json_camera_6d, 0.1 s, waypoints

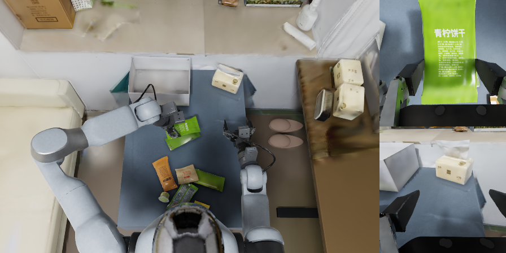R 207 -35 1281, -14 -79 59, 99 -12 7, 98. L -53 11 1311, 36 25 90, 25 90 -35, 72. Camera 1307, 2 -36 -93
{"right": {"position": [0.207, -0.035, 1.281], "rotation": [-0.017, -0.598, -0.802, 0.990, -0.120, 0.069], "gripper": 0.098}, "left": {"position": [-0.053, 0.011, 1.311], "rotation": [0.900, -0.348, -0.264, 0.247, 0.904, -0.350], "gripper": 0.072}}

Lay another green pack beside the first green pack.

{"right": {"position": [0.207, -0.035, 1.281], "rotation": [-0.017, -0.598, -0.802, 0.990, -0.120, 0.069], "gripper": 0.098}, "left": {"position": [-0.090, -0.012, 1.371], "rotation": [0.822, -0.534, -0.197, 0.464, 0.830, -0.310], "gripper": 0.032}}
